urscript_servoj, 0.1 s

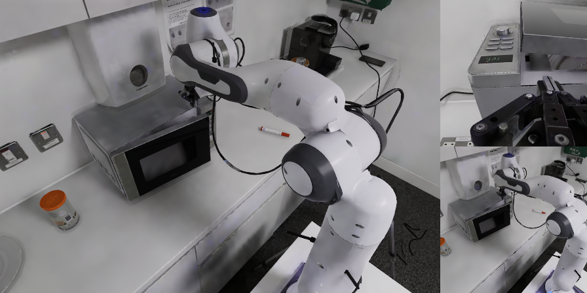R joints 6 4 -16 -92 3 110 -6, 634 -97 293, 24 -2 -97, 8 100 0, 0. Camera -2 398 856, 51 -50 -70, -70 -71 -1
servoj([0.1039, 0.0687, -0.2795, -1.6073, 0.0539, 1.9165, -0.1008])
rq_move(255)

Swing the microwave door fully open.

servoj([0.1071, 0.0492, -0.2749, -1.7261, 0.0492, 2.0317, -0.1026])
rq_move(254)
